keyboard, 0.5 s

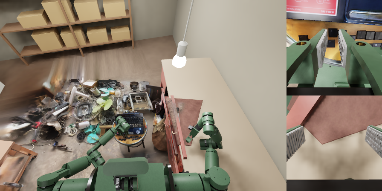R 343 1006 385, -3 100 1, 72 1 69, 85. L -213 1265 509, 0 100 1, 99 0 10, 17. Camera 1307, -2 78 63, 100 2 0

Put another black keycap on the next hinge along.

L> a1 f16 w1 x16
